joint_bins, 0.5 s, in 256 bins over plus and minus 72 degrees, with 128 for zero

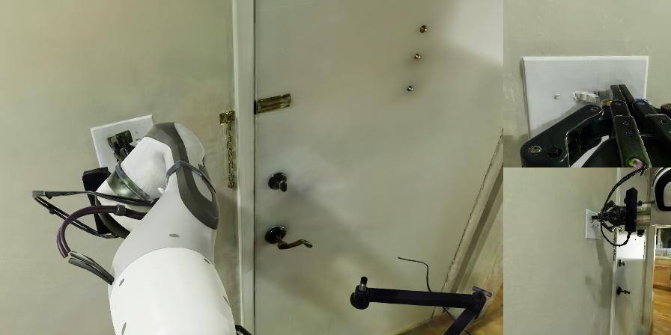R joints 22 -11 -21 -114 138 161 -53, 697 3 624, 97 24 0, 0 0 100, 0. Camera -130 -3 1146, 75 -26 -60, -33 -94 0

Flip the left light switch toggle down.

128 129 127 126 131 125 124 1
